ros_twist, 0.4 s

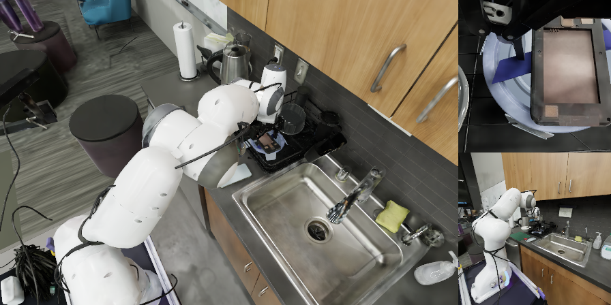R 682 232 73, -5 -8 -100, -99 13 4, 89. Camera 161 -269 909, 34 51 -79, 83 -55 0

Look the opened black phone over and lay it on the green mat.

twist: {linear: {x: 0.000, y: 0.000, z: -0.005}, angular: {x: 0.00, y: 0.00, z: 0.00}}
gripper: {position: 0.085}
